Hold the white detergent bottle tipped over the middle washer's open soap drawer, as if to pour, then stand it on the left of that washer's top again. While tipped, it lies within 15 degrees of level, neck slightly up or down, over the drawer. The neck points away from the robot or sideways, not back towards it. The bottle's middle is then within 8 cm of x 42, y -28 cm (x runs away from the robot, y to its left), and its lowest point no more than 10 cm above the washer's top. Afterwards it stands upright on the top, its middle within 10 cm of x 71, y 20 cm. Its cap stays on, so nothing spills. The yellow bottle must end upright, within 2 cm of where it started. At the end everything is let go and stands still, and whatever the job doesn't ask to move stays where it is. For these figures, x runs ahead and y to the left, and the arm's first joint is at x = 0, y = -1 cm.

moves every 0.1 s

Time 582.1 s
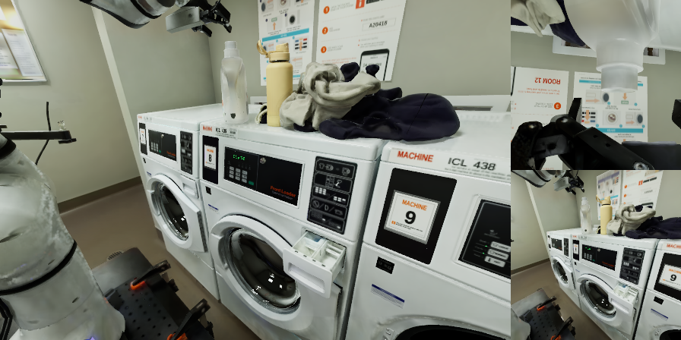C523 R470461473545547576413504549081e398459319

hold
hold
hold
hold
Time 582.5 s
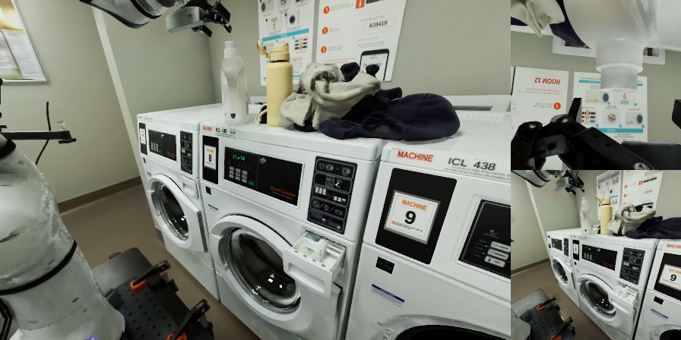C523 R470461473545547576413504549081e398459319

hold
hold
hold
hold
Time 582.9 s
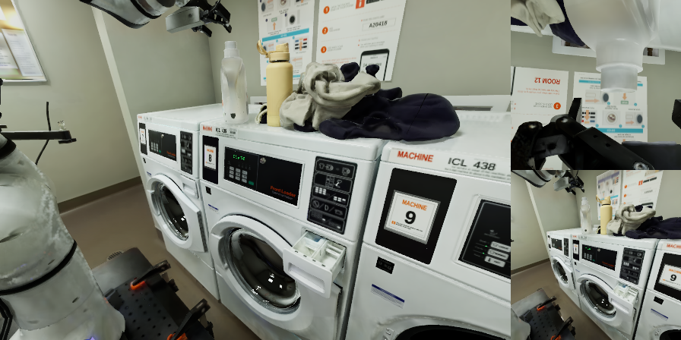C523 R470461473545547576413504548081e398459319

hold
hold
hold
